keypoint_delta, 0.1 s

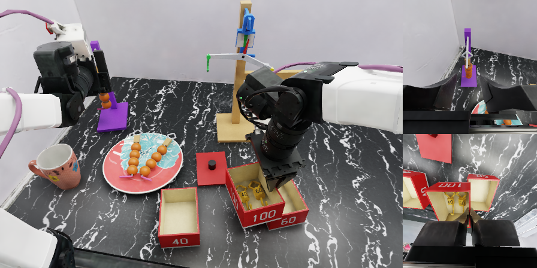R 134 437 320, -4 96 27, 97 -3 24, 4. L -293 345 593, -15 15 98, 99 0 16, 61. Camera 552, -1 68 73, 100 2 0

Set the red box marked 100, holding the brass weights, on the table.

R465515496502496515494497509 L500500500504500501496500500
